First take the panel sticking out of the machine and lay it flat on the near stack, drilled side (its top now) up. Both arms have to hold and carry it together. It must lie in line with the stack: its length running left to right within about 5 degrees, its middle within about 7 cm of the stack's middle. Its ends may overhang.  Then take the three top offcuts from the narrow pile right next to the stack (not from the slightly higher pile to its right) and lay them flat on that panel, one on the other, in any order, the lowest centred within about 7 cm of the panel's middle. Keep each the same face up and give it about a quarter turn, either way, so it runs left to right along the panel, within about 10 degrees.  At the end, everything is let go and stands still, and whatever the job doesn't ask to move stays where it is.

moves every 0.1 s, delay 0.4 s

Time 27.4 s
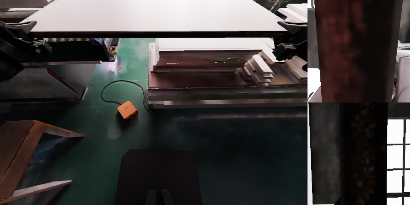C560 R596538344466495594501400495019e644539228 L405536347516494599500600506019e365517233

B505497500
B508493500
B511490500
B514487500
B515485500
B515485500
B515485500
B515485500
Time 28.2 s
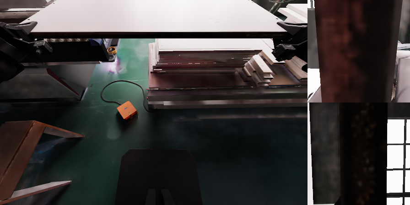C560 R597537342466495594501400495019e646538226 L406536345516494599499600506019e366516231

B515485500
B515485500
B515485500
B515485500
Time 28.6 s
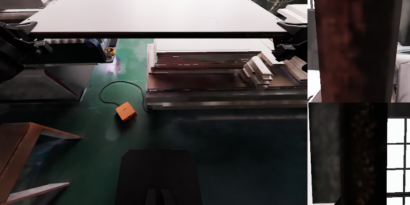C560 R598539341466495594501400495019e646540225 L407538344516494599499600506019e366518231

B515485500
B515485500
B514485500
B514485500
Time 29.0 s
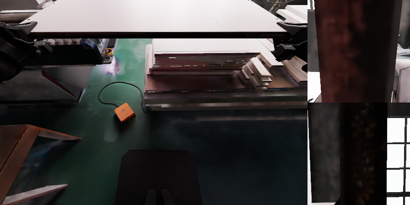C559 R596538349465496594501400495019e645539234 L405537351515494599499600506019e365517238

B514485500
B515485500
B515485500
B515485500
